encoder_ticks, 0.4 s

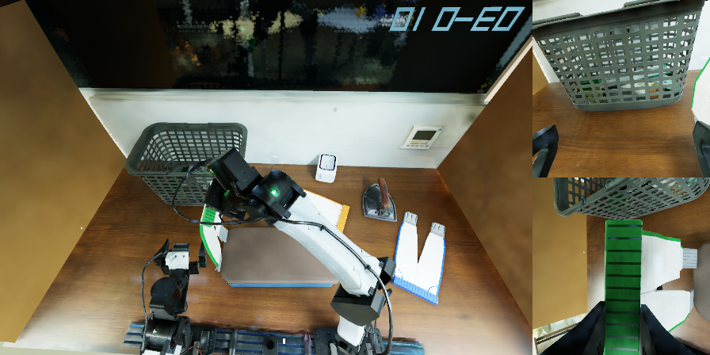R joints 54 103 128 -69 -1 67, 267 125 378, 40 61 -69, -4 -74 -67, 27. L joints -7 0 0 -3 -11 7, 244 254 179, 99 9 -6, 8 -99 -15, 106. Camera -63 -19 862, 65 2 -76, 1 -100 -2
2661,3225,3508,1267,2033,2808,27,1973,2049,2046,2015,1920,2133,106

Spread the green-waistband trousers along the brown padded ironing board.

2667,3218,3544,1275,2027,2817,0,1973,2049,2046,2015,1920,2133,106
